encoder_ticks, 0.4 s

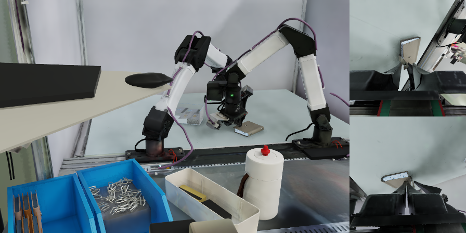R joints 69 109 68 -51 18 -49, 183 -51 32, 29 -14 -95, 85 49 19, 0. L joints -45 134 105 -59 40 4, 221 -72 47, -42 -49 -76, -62 -45 64, 31. Camera -1033 393 534, 93 -14 -35, -15 -99 0
2834,3290,2825,1472,2257,1489,0,1530,3567,3245,1382,2502,2097,31

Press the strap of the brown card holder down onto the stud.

2832,3297,2805,1479,2224,1487,0,1532,3563,3245,1391,2511,2091,30
